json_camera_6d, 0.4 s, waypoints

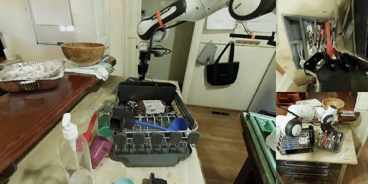R 26 -86 901, -11 95 28, -36 22 -91, 29. Camera 452, 4 -89 -45
{"arm": {"position": [0.026, -0.086, 0.901], "rotation": [0.927, 0.196, -0.320, -0.360, 0.225, -0.906], "gripper": 0.029}}

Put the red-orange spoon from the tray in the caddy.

{"arm": {"position": [0.080, -0.188, 0.813], "rotation": [0.886, 0.464, 0.028, -0.127, 0.300, -0.945], "gripper": 0.000}}
